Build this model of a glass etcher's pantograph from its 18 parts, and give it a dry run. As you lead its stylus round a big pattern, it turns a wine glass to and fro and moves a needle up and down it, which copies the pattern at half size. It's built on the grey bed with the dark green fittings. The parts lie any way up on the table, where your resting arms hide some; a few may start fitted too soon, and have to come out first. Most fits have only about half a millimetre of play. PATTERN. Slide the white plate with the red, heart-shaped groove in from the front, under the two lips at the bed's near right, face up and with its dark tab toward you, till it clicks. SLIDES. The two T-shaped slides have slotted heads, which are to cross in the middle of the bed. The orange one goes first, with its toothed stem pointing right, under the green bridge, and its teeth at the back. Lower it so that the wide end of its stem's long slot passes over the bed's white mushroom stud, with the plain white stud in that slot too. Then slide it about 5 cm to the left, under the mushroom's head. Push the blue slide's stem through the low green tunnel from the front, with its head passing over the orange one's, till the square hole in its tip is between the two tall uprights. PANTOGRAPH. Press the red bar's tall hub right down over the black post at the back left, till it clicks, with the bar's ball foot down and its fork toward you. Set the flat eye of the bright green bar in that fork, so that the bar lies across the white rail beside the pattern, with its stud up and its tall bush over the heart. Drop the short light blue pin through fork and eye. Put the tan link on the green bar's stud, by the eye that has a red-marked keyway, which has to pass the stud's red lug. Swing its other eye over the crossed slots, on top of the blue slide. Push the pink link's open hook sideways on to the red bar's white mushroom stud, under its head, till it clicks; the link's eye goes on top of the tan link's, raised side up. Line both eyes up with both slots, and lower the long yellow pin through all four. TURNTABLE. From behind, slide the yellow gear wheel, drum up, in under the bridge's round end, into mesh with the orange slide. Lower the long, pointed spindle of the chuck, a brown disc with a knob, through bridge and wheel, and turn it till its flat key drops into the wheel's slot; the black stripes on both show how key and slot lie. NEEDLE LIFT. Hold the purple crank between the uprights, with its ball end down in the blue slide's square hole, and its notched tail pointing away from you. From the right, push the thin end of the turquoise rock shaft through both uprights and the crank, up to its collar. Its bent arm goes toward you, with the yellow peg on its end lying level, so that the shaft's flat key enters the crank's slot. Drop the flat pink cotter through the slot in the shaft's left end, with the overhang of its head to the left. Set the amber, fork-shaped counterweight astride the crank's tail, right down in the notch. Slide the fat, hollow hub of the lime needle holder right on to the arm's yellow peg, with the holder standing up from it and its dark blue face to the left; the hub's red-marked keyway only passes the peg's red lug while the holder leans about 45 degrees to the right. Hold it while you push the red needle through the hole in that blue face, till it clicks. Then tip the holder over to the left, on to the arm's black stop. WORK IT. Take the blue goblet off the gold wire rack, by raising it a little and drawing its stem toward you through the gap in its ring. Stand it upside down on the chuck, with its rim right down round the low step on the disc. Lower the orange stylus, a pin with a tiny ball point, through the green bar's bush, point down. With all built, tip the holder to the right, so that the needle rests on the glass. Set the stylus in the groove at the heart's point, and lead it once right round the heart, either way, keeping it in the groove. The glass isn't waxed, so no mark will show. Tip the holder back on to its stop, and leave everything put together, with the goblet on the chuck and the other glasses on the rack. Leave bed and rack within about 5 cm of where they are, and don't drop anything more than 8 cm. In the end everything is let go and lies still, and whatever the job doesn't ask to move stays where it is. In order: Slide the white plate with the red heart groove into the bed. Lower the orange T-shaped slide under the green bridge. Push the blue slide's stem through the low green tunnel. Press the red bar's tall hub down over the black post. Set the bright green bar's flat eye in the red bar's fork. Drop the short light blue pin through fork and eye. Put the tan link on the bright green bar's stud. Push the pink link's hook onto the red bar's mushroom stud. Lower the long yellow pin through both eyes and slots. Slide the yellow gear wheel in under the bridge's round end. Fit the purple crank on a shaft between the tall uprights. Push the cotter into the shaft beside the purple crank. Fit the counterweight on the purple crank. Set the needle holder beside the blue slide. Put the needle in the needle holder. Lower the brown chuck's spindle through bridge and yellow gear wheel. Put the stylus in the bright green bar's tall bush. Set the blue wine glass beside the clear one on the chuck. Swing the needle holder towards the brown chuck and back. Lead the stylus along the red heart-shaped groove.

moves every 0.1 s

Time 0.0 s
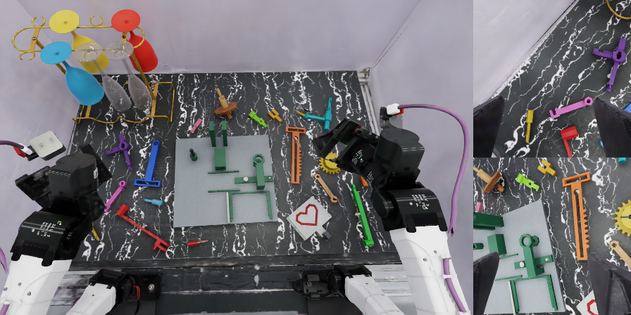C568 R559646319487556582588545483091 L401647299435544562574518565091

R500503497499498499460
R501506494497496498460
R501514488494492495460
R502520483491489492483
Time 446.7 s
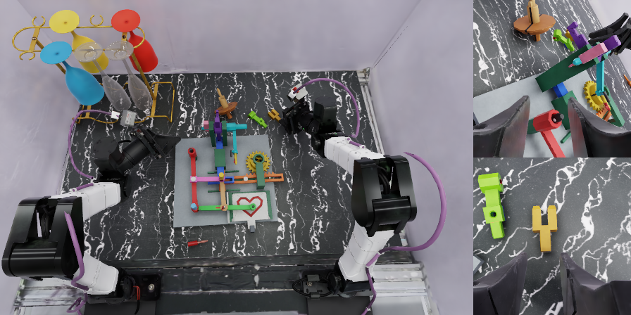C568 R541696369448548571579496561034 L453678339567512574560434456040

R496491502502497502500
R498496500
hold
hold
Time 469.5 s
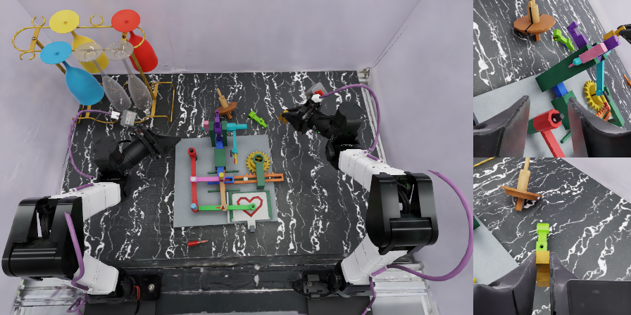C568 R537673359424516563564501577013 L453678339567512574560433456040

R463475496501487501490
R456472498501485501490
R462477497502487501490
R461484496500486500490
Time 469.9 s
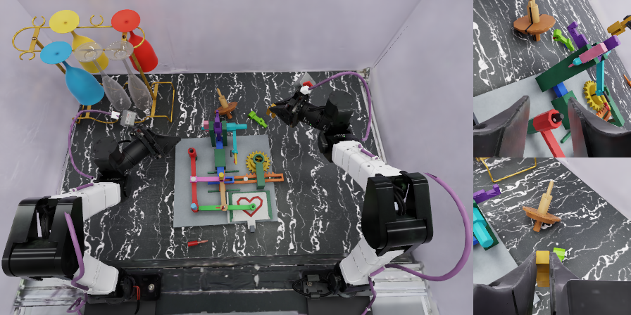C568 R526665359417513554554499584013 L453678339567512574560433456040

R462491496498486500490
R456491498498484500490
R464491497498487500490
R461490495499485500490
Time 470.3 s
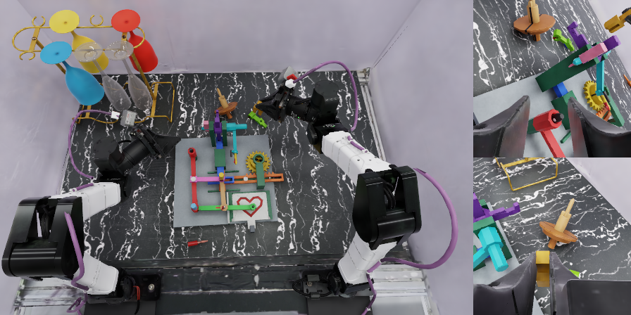C568 R514662360411514543544499590013 L453678339567512574560433456040

R462491495498484500490
R456489497498482500490
R450490495498479500490
R449492492497477500490
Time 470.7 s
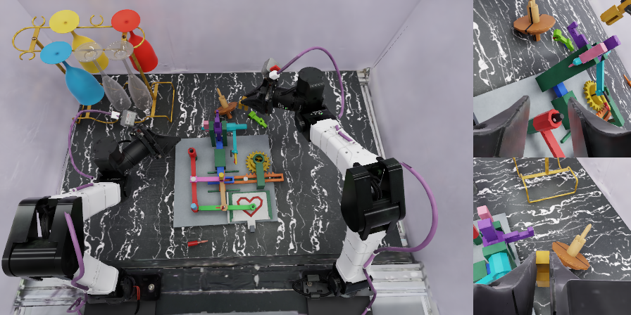C568 R502659361405513529529498596013 L453678339567512574560433456040

R461495491497480500490
R467499490496481500490
R471500489496481499490
R478499491497485500490
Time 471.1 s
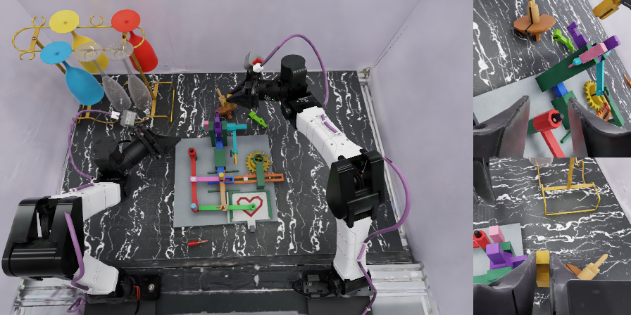C568 R492657362402513513513498599013 L453678339567512574560433456040

R478499489497485500490
R480501487496485500490
R484499490497488500490
R486500490497489500490
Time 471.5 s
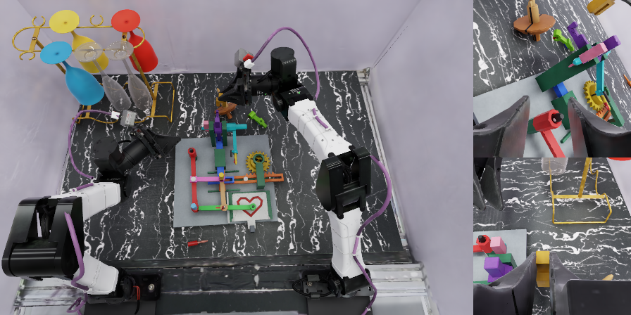C568 R487657362401513503503498600013 L453678339567512574560433456040

R488501487496490499490
R490501490497491499490
R491503490496493499490
R494508489495494499490
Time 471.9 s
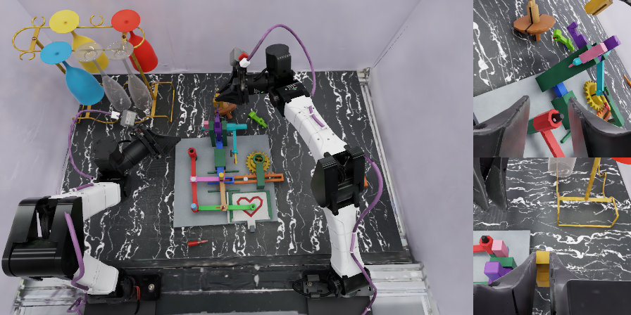C568 R485657362401514498498498600013 L453678339567512574560433456040

R496510490494495500490
R496509491495496500490
R497508492496496500490
R497507492496496500490
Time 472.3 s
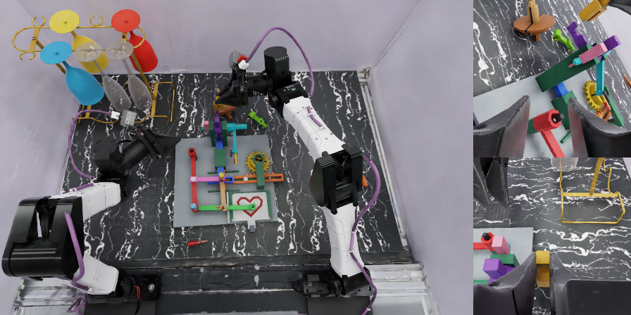C568 R484660361401515497497501600013 L453678339567512574560433456040

R497506492496496500490
R497505492496496500490
R497502492497496501490
R497498492498496501490
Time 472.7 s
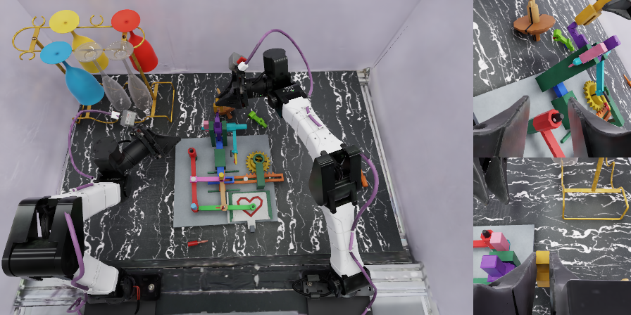C568 R484662361401516497497503600013 L453678339567512574560433456040

R497496492498496501490
R497496492498497501490
R497497493498497501490
R497498494
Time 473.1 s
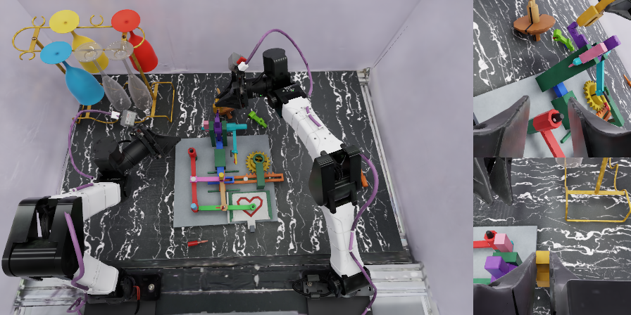C568 R484662360401515495495503600013 L453678339567512574560433456040

R498498496
R499499498
hold
hold
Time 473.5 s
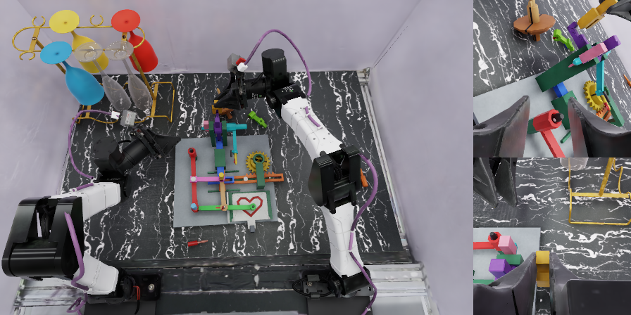C568 R483662359401514493493503600013 L453678339567512574560433456040

hold
R501500500
R500501500
R500503500
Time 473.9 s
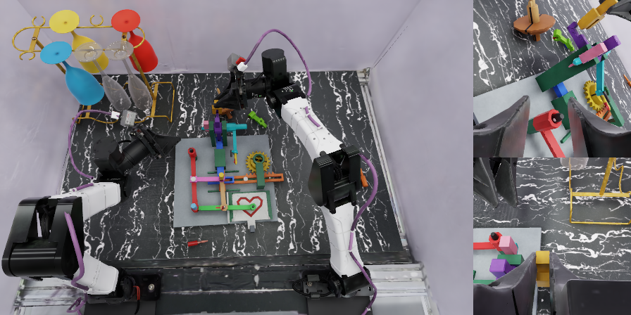C568 R483662359401514493494504600013 L453678339567512574560433456040

R500504499
R500505499499500499490
R500507499
R499508499
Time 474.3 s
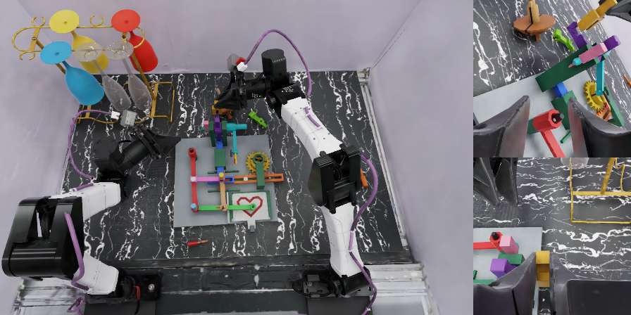C568 R483662359401515493494505600013 L453678339567512574560433456040

R499510500
R499512500499500499490
R499514501
R499516501498500499490
R499518501
R499519501498500499490
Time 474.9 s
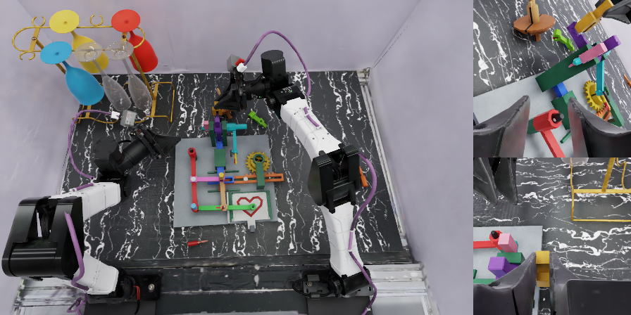C568 R483664359401515493494506600013 L453678339567512574560433456040

R499518501498500499490
R499516500
R499516500
R499514500
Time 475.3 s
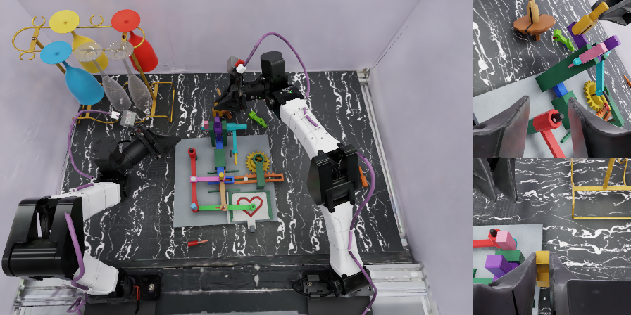C568 R483665359401515493494507600013 L453678339567512574560433456040

R499514500
R499513500
R499513500
R499513500
R499512500
R500509500
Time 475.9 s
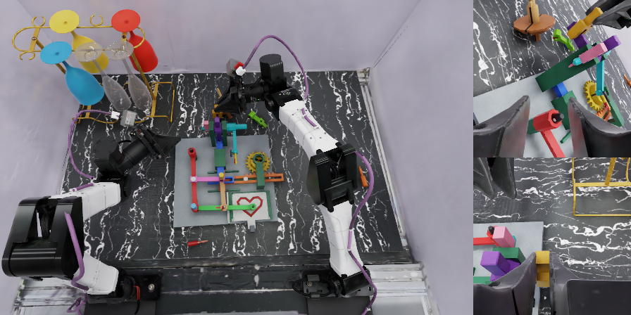C568 R483668359402516492493509599013 L453678339567512574560433456040

R500503500
hold
R500496501
R500496501
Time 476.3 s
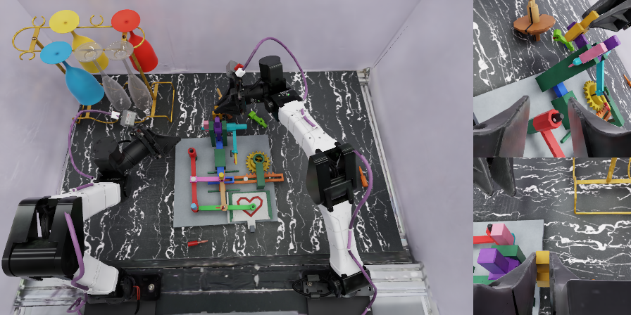C568 R483669359402516492493509599013 L453678339567512574560433456040

R500497501
R500497501
R500497501
R500497501
R500497501
R500497501
R500498501500500500490
R500499501
R500500501
R500502500499500499490
R500503501
R500505501
R500506501
R500509500498500499490
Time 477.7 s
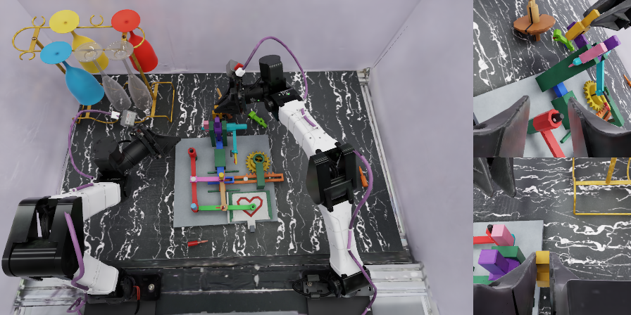C568 R483669359402516492493509599013 L453678339567512574560433456040

R500509500
R500509500
R500509500
R500509500
R500507500
R500505500
hold
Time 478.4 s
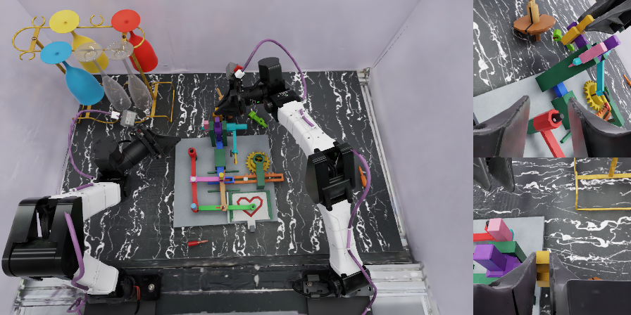C568 R483671359402517492493511599013 L453678339567512574560433456040

R500497501
R500497501
R500498501
hold
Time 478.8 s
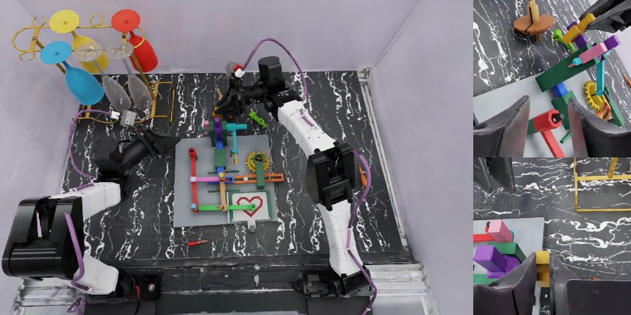C568 R483671359402516492493511599013 L453678339567512574560433456040

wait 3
R500501500
R500502500
R500502500499501500490
R500502500
R500502500
R500502500500501500514
R500502500499501500513
R500503500499501500512
R501503499
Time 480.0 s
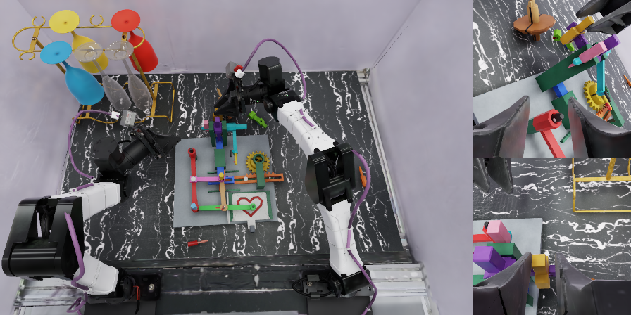C568 R483671360402516492494509599025 L453678339567512574560433456040

R501502498
hold
R501497499
R502493499
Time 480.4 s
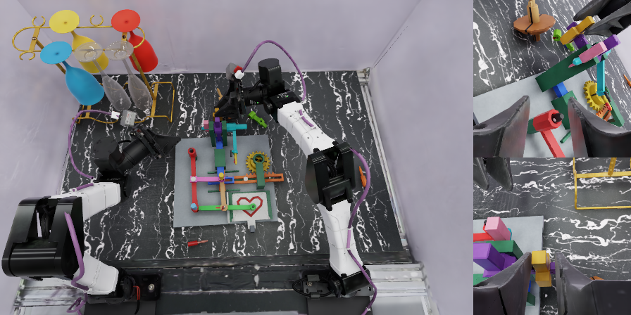C568 R483672359402516492494511599025 L453678339567512574560433456040

R504490500
R506485500502500500500
R509479500
R511473501503501501500
R512466501505501501500
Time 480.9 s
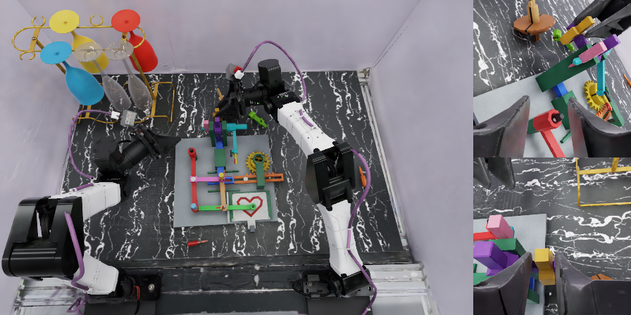C568 R483673359402517492494514599025 L453678339567512574560433456040

R512463502507501502500
R513464502507501502500
R511470502506501502500
R509477501505500501500
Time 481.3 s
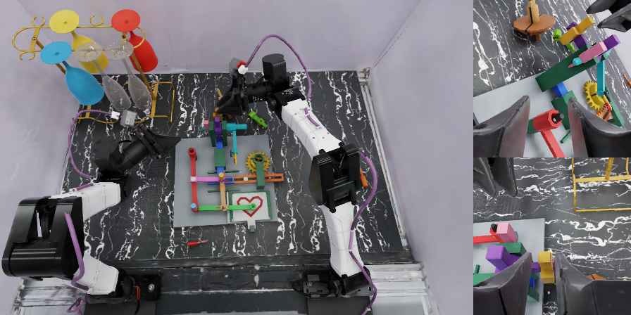C568 R485667359402517494496511599025 L453678339567512574560433456040

R506483500504500501500
R506485500503500501500
R505484501504500501500
R505484501504500501500
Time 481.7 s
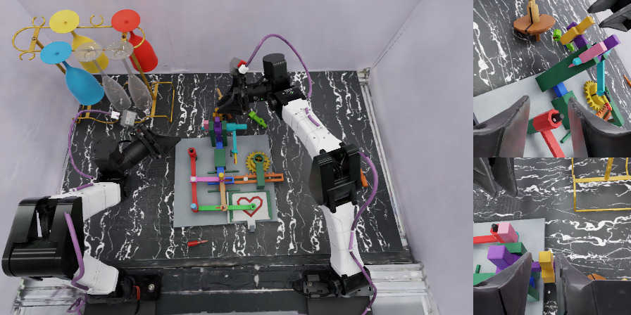C568 R485667359402517494496512599025 L453678339567512574560433456040

R505485500504500501500
R504486500504499501500
R502490500
R500497499
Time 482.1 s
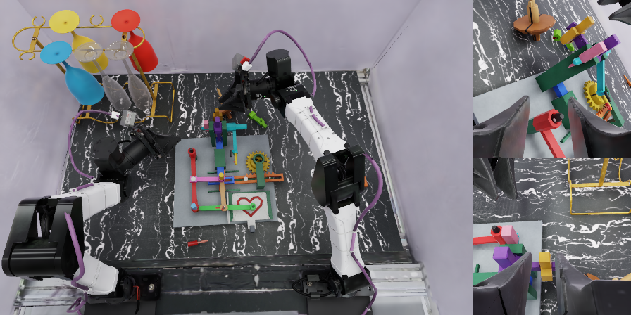C568 R487663359401516495496508600025 L453678339567512574560433456040

hold
R499502499
R499502499
R499502500
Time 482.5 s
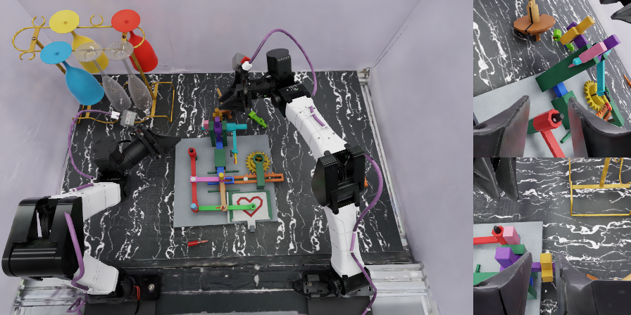C568 R487662359401516494495507600025 L453678339567512574560433456040

R499504500
R499505500
R499505500
R499505501
R499505501
R498503504499503499517
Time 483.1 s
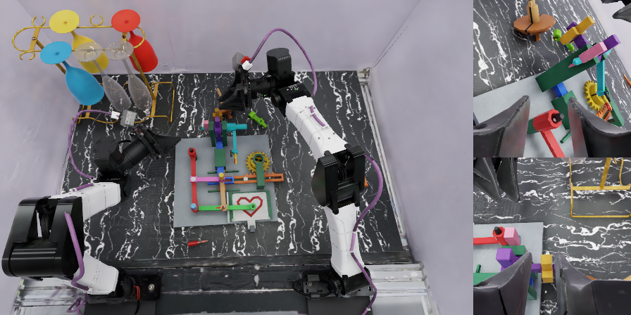C568 R487661359401516494495507600027 L453678339567512574560433456040

R497502508498505498517
R496501516498510495513
R496498524498515493500
R505507530496520490500
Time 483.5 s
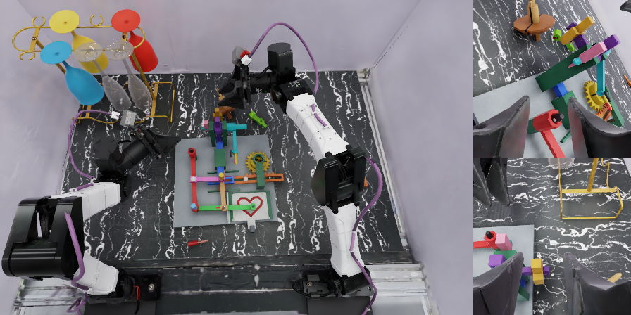C568 R487657363402517501501503600042 L453678339567512574560433456040

R513521532493524488500
R524537528491524488500
R533545524492524488500
R537547519493521489500
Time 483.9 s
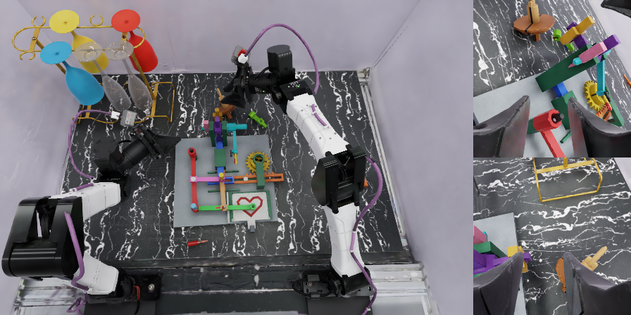C568 R490667368405529515519509598042 L453678339567512574560433456040

R543536516497520491500
R544516517503518493500
R543506514507517494500
R541504512508516494500
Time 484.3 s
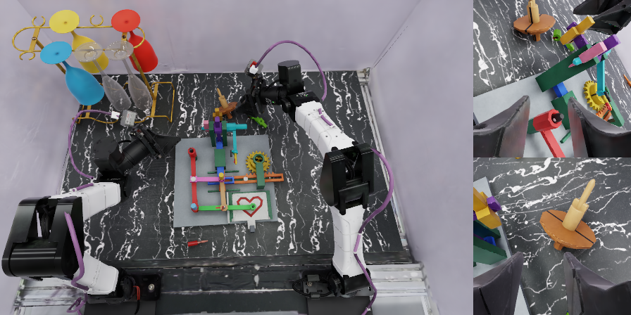C568 R503681370412538527535514593042 L453678339567512574560433456040

R539509509508515494500
R539514508508515493500
R540517504507516492500
R539515502507516492500
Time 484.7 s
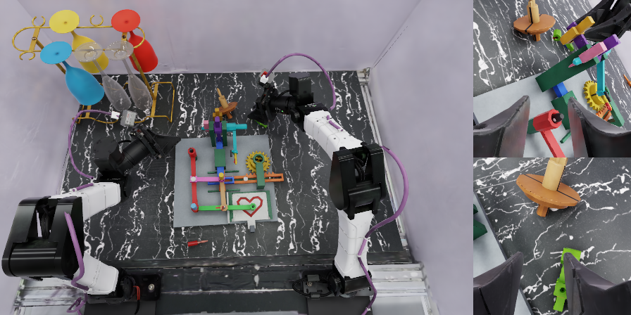C568 R513690369418544537546513588042 L453678339567512574560433456040

R536510502508515492500
R530502502509515492500
R525498502509514493500
R521496501508513494500
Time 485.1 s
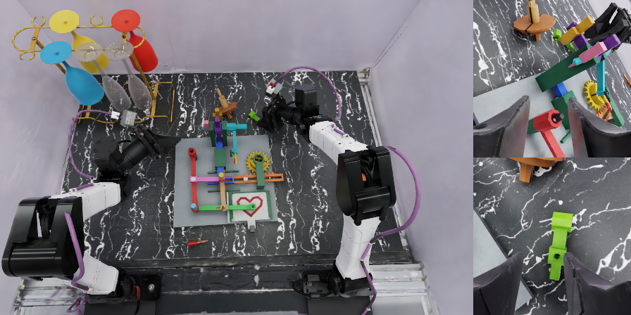C568 R521696366426549546556508582042 L453678339567512574560433456040

R516493503508511495500
R514493503507510496500
R512493502506510496500
R511493501505510496500
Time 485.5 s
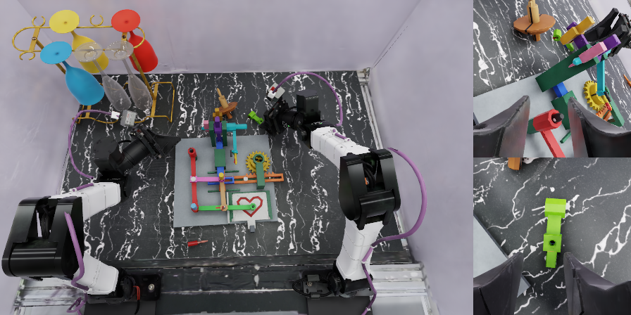C568 R524698365431551551561504579042 L453678339567512574560433456040

R510493500505509497500
R510492500505510497500
R510493499504510498500
R508492500504509498500
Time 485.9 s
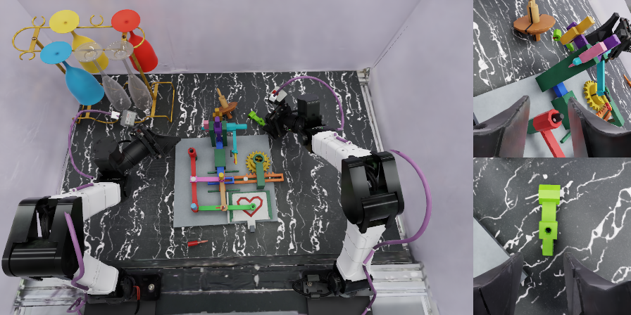C568 R527699363436553555566501575042 L453678339567512574560433456040

R505490502504507499500
R503489504504505500500
R502488503504504500500
R501489503504504500500
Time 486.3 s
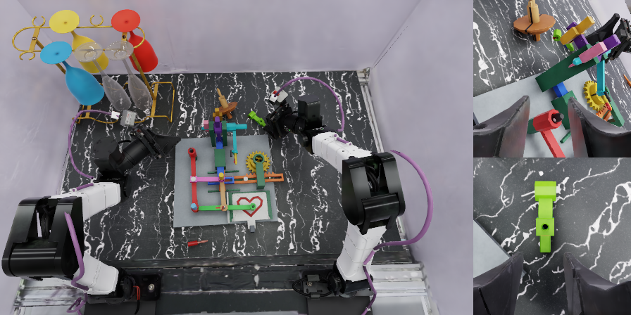C568 R528699363437554557567500574042 L453678339567512574560433456040

R501489503504504500500
R500489502504503501500
R500492502503502501500
R500497501
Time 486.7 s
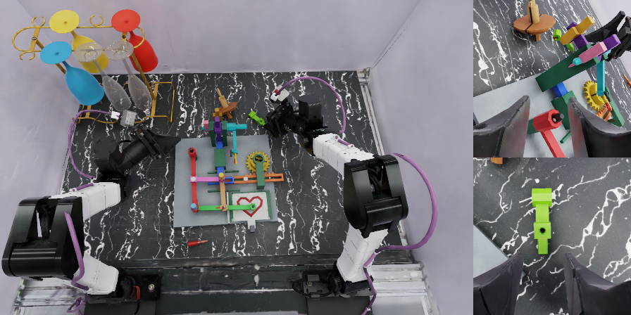C568 R528696364439551560569498572042 L453678339567512574560433456040

hold
R500503499
R500504498
R500503499
R500503499
R500503499
R500503499
R500503499
R500503499
R495506503499499499500
R490510506498498499500
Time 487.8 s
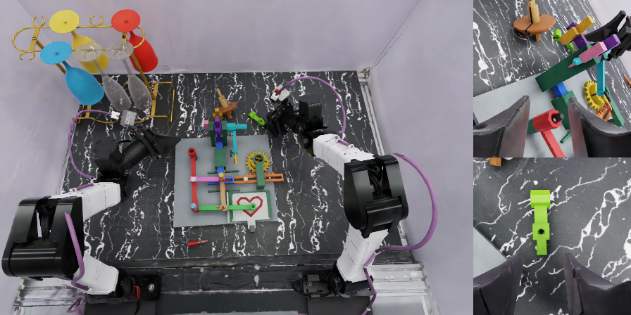C568 R527696364439551561570498572042 L453678339567512574560433456040

R486513509498498499500
R485516512498498499500
R489520511497498499500
R493520510497499499500
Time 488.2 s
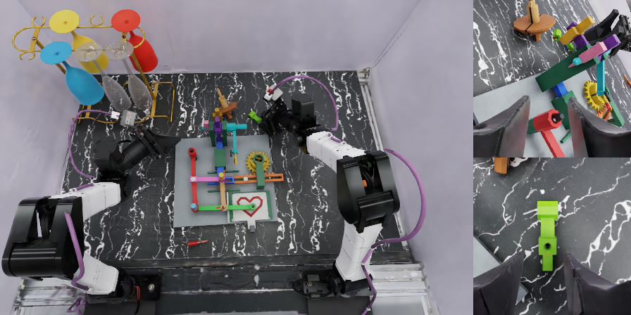C568 R523699366437551559568498574042 L453678339567512574560433456040

R496516509
R496514508
R495513507
R494513508498499499500
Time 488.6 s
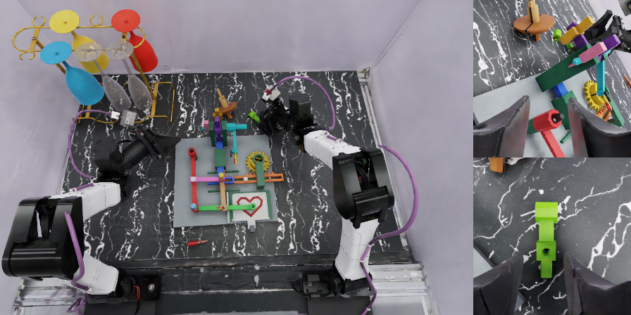C568 R522702368437552558567499574042 L453678339567512574560433456040

R496512508
R496512508
R497513507
R497512505
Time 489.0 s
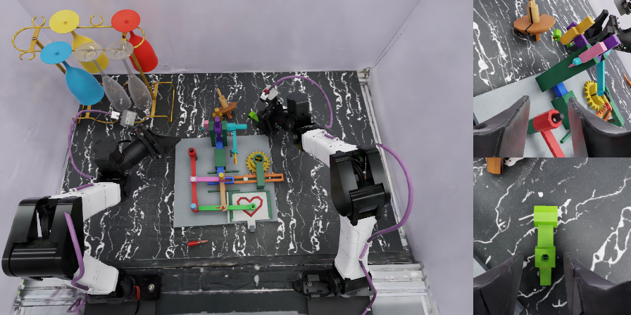C568 R521703369437552557567499574042 L453678339567512574560433456040

R497511505
R498508505
R499505505
R500505505
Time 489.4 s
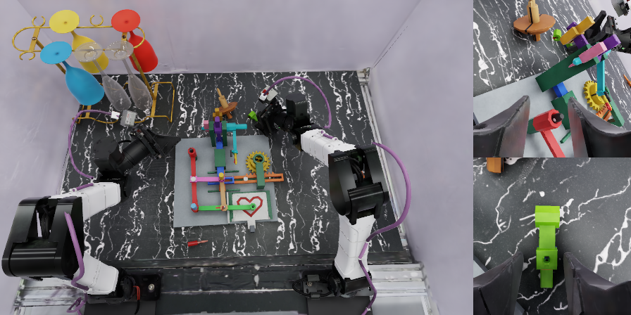C568 R520704369437552557567499575042 L453678339567512574560433456040

R500506505
R500506504
R500506501
R500504499
